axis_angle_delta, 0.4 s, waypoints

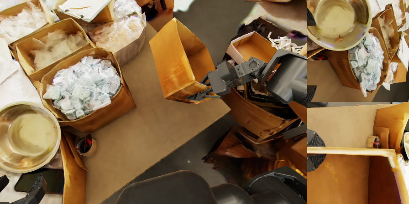R 384 -199 248, 15 80 -58, 99 -8 15, 6. L 262 329 370, 77 -22 -60, -28 -96 0, 94. Camera 130 -26 854, 41 -6 -91, -30 -95 -8

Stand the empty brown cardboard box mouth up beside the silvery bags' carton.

right position: 1.8 0.0 -7.8; rotation: -0.94 -0.16 0.29 28.2; gripper: 0.0
